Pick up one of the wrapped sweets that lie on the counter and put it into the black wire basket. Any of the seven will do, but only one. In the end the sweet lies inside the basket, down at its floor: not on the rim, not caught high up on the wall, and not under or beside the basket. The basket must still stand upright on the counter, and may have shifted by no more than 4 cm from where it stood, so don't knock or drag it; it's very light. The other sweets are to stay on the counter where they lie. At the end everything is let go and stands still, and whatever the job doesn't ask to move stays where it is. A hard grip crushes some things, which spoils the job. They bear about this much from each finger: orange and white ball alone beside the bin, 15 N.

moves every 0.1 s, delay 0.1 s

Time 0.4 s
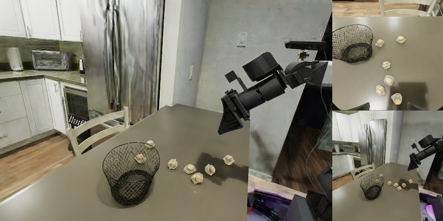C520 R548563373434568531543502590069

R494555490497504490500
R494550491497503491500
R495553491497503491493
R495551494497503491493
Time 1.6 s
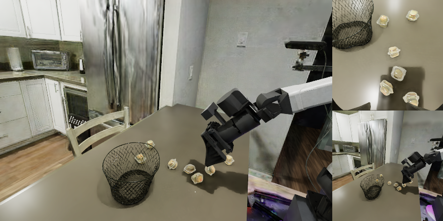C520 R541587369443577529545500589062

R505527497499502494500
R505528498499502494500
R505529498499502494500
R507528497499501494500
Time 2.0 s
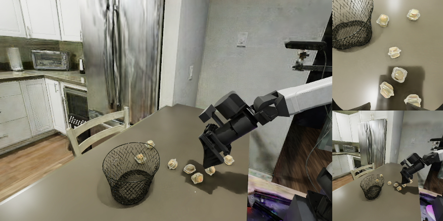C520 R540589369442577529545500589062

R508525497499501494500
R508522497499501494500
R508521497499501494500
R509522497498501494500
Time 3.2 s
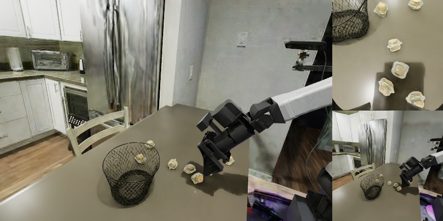C520 R542596368446580528546499589062

R492517503500500500495
R488525505500500500495
R487526505
R486520506501500502495
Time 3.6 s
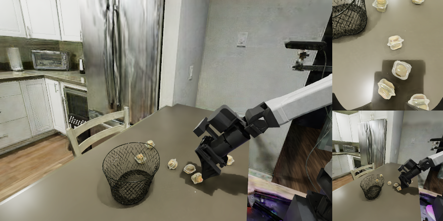C520 R541603369449582528546499589053

R486511506501500503500
R486507506501500504500
R488506506501500504500
R489505506501500504500
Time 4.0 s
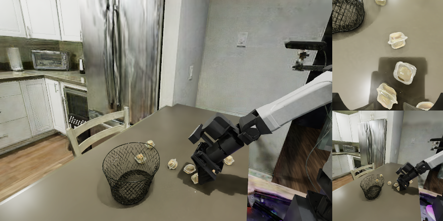C520 R538608369449582528546499589052

R491506505501500503500
R493506505
R494507504
R495508504
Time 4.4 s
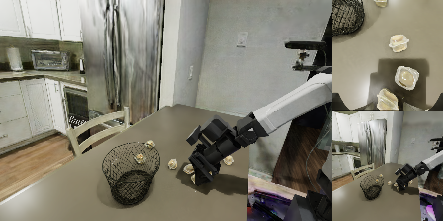C520 R537609370448581528546499589052

R496506504
R497504504501500502495
R497502504501500502495
R498502504501500501495
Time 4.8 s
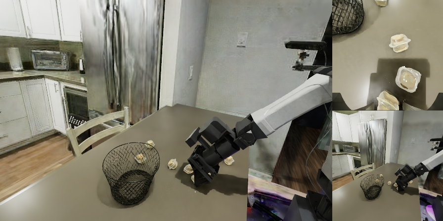C520 R536611370448580528546499589046

R499502504501500501495
R499502503500500500495
R499502503500500500495
R500502502500499500495
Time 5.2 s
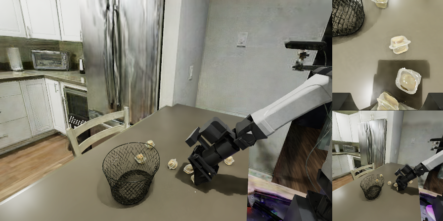C520 R536611370447580529546499589038

R499502500500499500495
R501502500500499499495
R501502500499499499495
R501502500499499499495
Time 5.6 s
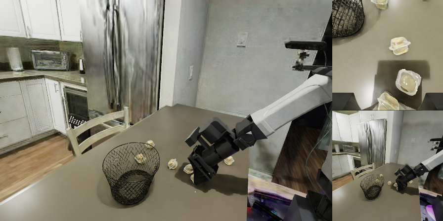C520 R535611370446579529546499589033

R502502500500499499508
R501502500
R502502500
R502502500
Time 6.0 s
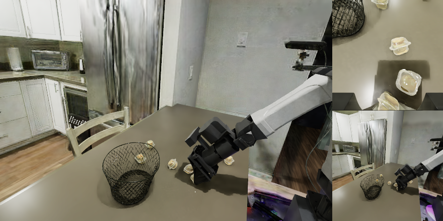C520 R535611370446579529546499589032

R501502500
R502502500
R502502500
R502502500
R501489500
R500477500
R495456499500496499500
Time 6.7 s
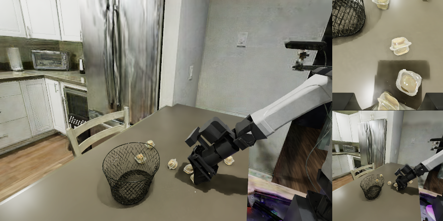C520 R535611370446580528545499589033

R489435498500492501500
R475417497500489504500
R479429496500491506500
R479429492500489505500
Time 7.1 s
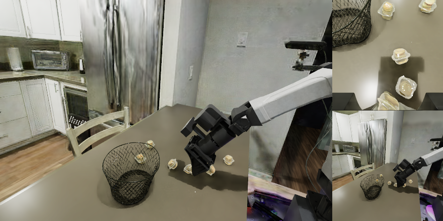C520 R529596372445580525539498592033

R478437487499488502500
R467434485499486501500
R472451488499489502500
R489475485498492499500
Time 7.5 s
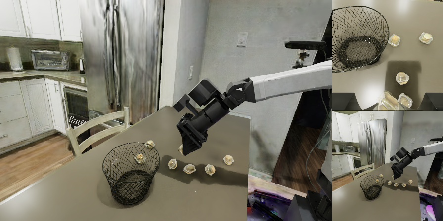C520 R520580373440577522532498595031

R507495483497494496495
R508498486497496496495
R503492488498497499495
R500490489499498501495
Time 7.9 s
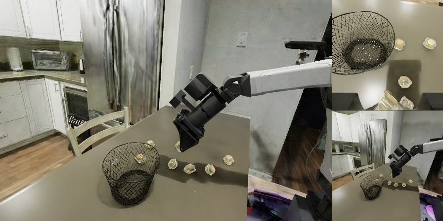C520 R519579371442580518528498596029

R499489491499498502495
R497488494500499503495
R497487499500500503508
R497488501501501503500
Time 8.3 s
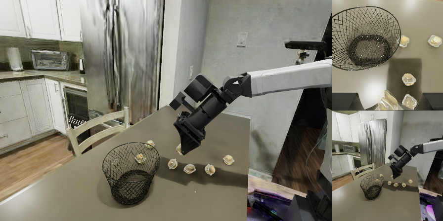C520 R520579369443581516525499597028

R498490501501501503500
R500494501
R500495501
R500495500
R500496500
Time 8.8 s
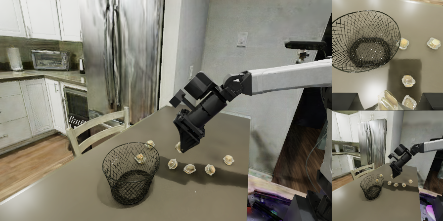C520 R519577369442580516525499597028

R500497500
hold
hold
R500502501
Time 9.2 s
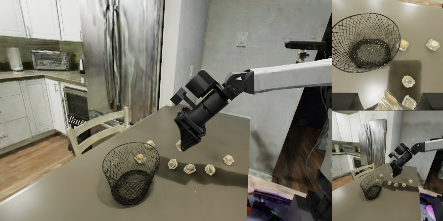C520 R519576369441579516525499597028

R500502501
R500502501
R500502501
R500502501
R500502500
hold
R485500499500499500500
R471498497
R457497495500498500500
R452503494
R460511494499498495500
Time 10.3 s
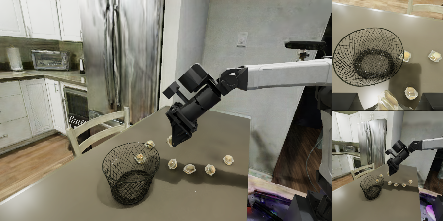C520 R509571368436575516524500597028

R465518494499499492500
R466520495499499492500
R465520494499499492500
R479521496500500492500
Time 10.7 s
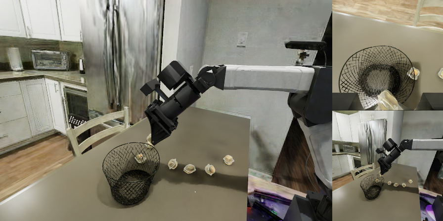C520 R493570366434574513521501598028

R483530496500500492500
R483539496500500492500
R473543497501500494500
R476554497501500494500
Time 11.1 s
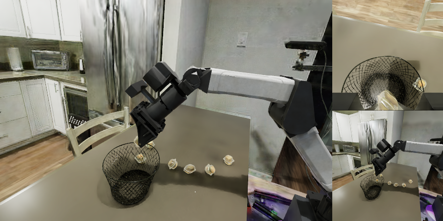C520 R482573364433573512519501598028

R484561498500500492500
R486562499500499493500
R488549502501500495500
R488548503501500496500
